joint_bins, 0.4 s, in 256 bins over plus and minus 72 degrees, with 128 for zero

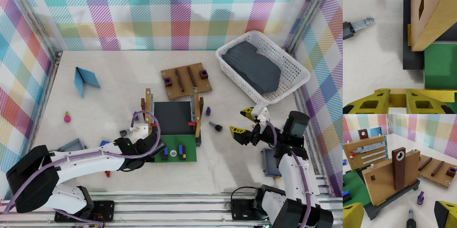R joints -18 54 23 -2 -68 -31, 259 -227 190, 59 78 -21, 80 -60 1, 69. L joints -58 81 43 -33 -28 -54, 212 110 71, 54 1 -84, 1 -100 -1, 15. Camera -159 -6 967, 50 1 -87, -1 -100 -1

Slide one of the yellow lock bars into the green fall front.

128 128 128 128 128 128 189 128 128 128 128 128 128 0
